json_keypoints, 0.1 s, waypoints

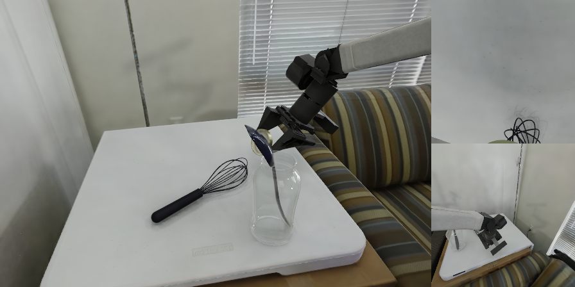R 595 -6 93, 38 39 -84, -91 33 -26, 63. Camera 244 468 431, 64 -57 -51, -68 -73 -3
{"arm": {"points": [548.8, -53.3, 193.8, 632.2, -20.0, 104.1, 557.3, 7.7, 82.8]}}

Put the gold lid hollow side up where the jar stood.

{"arm": {"points": [551.7, -68.9, 175.5, 629.1, -31.2, 83.3, 560.9, 4.8, 73.6]}}
